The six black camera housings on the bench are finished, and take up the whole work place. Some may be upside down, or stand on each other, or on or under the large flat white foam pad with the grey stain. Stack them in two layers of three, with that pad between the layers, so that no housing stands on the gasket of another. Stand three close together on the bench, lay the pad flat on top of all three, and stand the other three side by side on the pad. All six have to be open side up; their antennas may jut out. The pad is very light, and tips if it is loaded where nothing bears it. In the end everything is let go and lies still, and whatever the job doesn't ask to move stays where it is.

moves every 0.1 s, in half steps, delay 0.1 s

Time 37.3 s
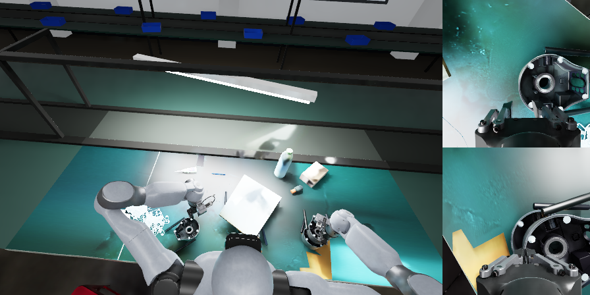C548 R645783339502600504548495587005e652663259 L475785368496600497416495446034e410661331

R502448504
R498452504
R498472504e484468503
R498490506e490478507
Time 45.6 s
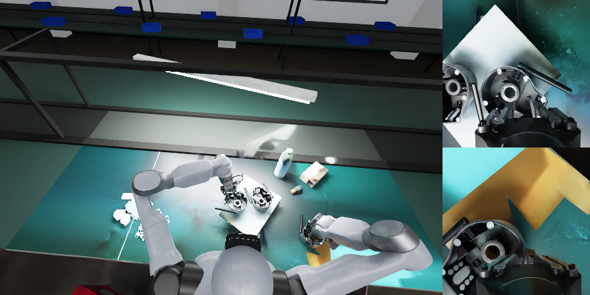C548 R637800340505600503421506439005e639645293 L521763391527596497408525470028e426673349

R496456498 L431496494493466482500
R500448502 L471498492495484490500
R500454498e469460486 L492500495
R500474496e478474495 L506500494
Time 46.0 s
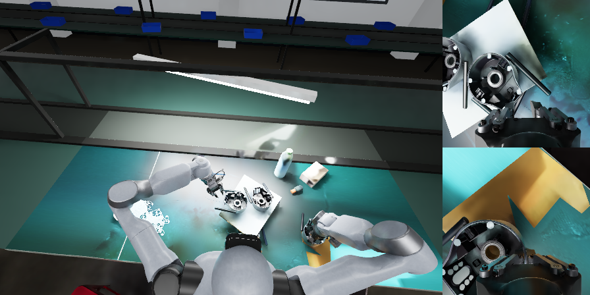C548 R636792340504600503421505438005e636641291 L512763391535594499416530455028e412675340

R502492500 L506500496
L506500498
L504500498
hold
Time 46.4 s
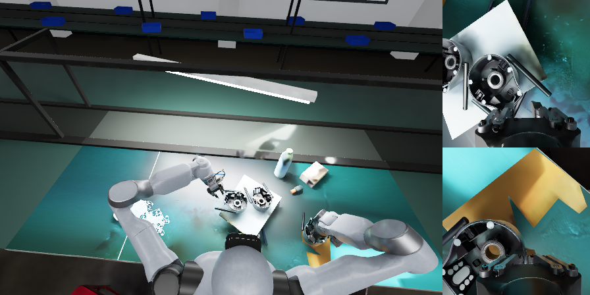C548 R637791341504600503421505438005e634638291 L512763391535594498416530455028e412675340

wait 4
R473492512500522500496
R447486524500542500496
R416480538502556502496
R402478541500568500496e446474564
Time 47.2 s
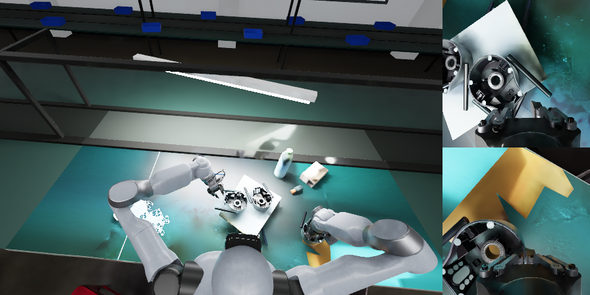C548 R628788345505600502407505465005e632637294 L512763390535594498416531455028e412675340

R395474543500570500496e410456590
R399472547500574498496e400458589
R391474545498580498496e401468579
R389474549498582498496e401474573
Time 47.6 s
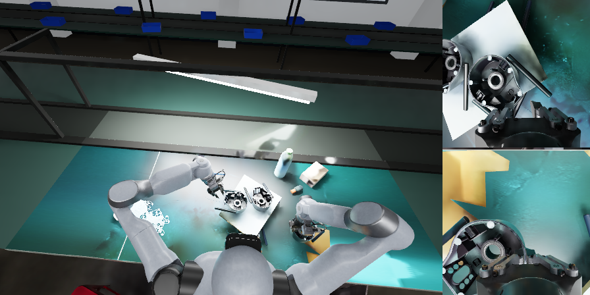C548 R609783353504600500401504514005e619632306 L512763390535594498416531455028e412675340

R385472554498584498496e404480562
R383470554498584498496e417488552
R383470554500582500496e437498542
R387470554500580500496
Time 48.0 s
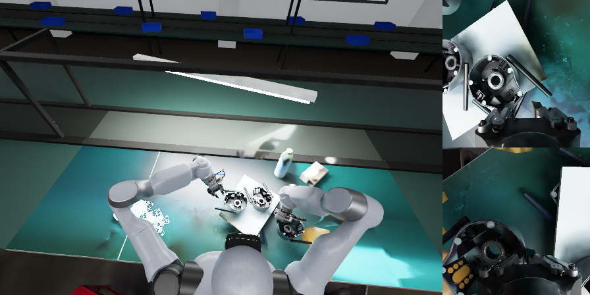C548 R587778363503600496427505569005e604630316 L512763390535594498416531455028e412675340

R397472549500572500496
R403474550502570500496e490520533
R403476548500570500496e506530534
R397476545500568504496
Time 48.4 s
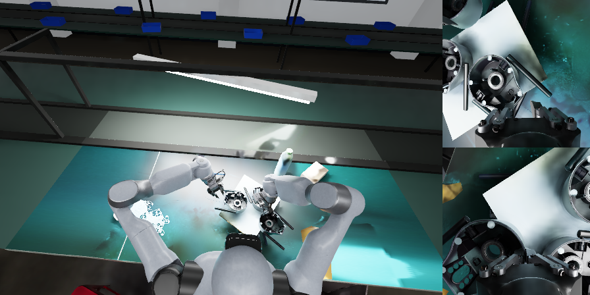C548 R567772372502600495476506597005e597632323 L512763390535594498416531455028e412675340

R420492537500550502496
R444510528500536500496e490528533
R473536514500518500496e504536536
R484554505
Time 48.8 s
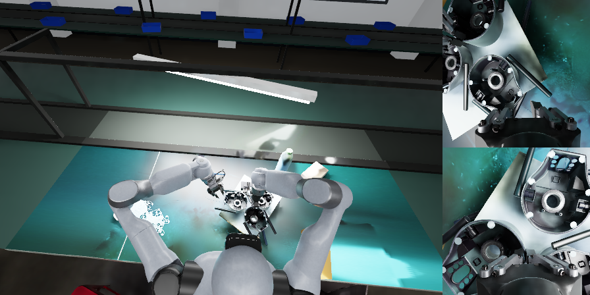C548 R555774378500600495504505600005e595637330 L512763390535594498416531455028e412675340

R496548498
R498536498
R498518500
R498506498
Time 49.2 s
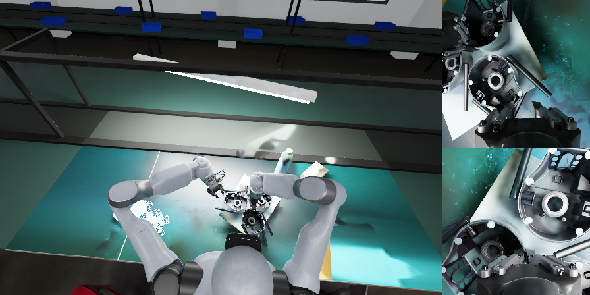C548 R555782378500600495504505600005e595642334 L512763390535594498416531455028e412675340

hold
hold
R498500500500500500524
R498500500500500500524
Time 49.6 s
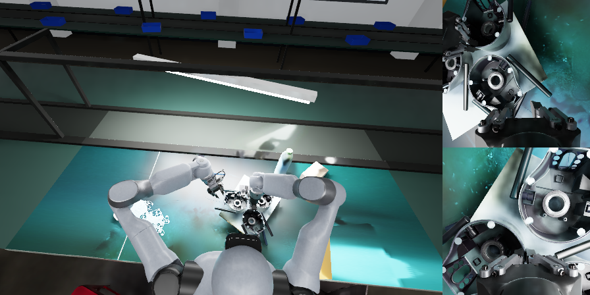C548 R555782378500600495504505600009e595641333 L512763390535594498416531455028e412675340

R508462499500500500518
R520422499
R572414501
R616426494
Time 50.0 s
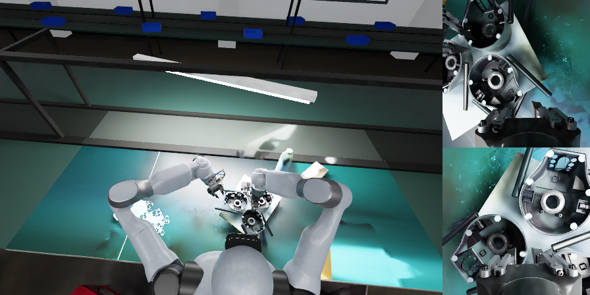C548 R561770378500600495503505600027e599636326 L512763390535594498416531455028e412675340

R630440489
R618450490
R576490491
R536524496e532516498
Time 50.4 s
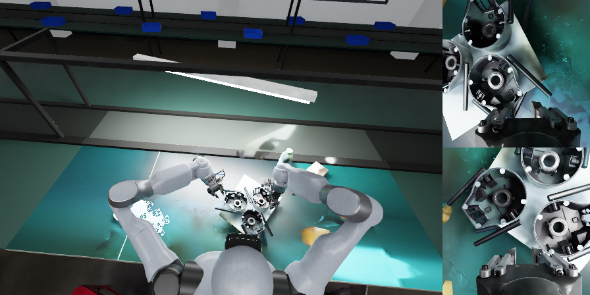C548 R583761377500600495504505600027e609632315 L512763390535594498416531455028e412675340

R512524493e520516507
R502510494
hold
hold
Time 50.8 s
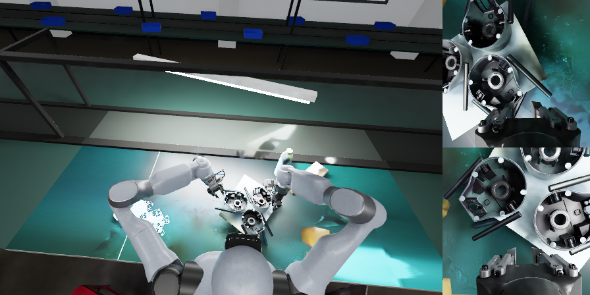C548 R585764376500600495504505600027e612633315 L512763390535594498416531455028e412675340

hold
hold
hold
hold
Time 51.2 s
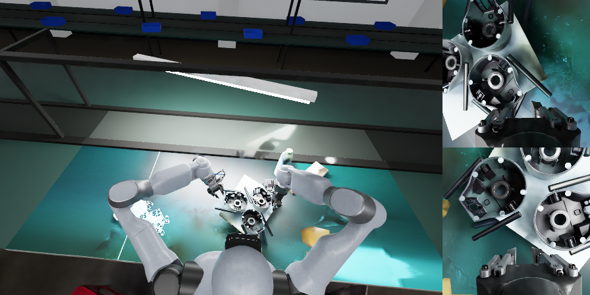C548 R585764376500600495504505600027e612633315 L512763390535594498416531455028e412675340

hold
hold
hold
hold
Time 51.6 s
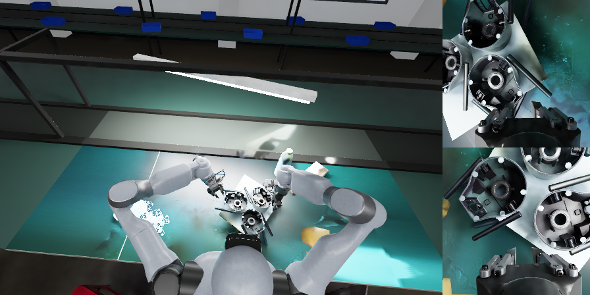C548 R585764376500600495504505600027e612633315 L512763390535594498416531455028e412675340

hold
hold
hold
hold
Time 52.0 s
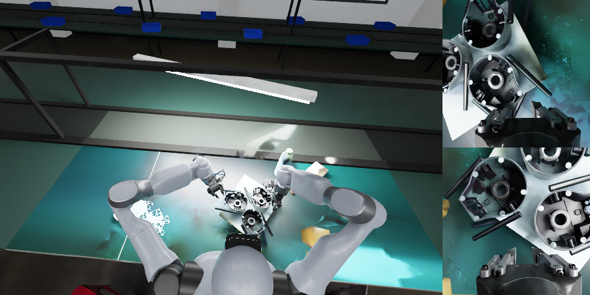C548 R585764376500600495504505600027e612633315 L512763390535594498416531455028e412675340

done
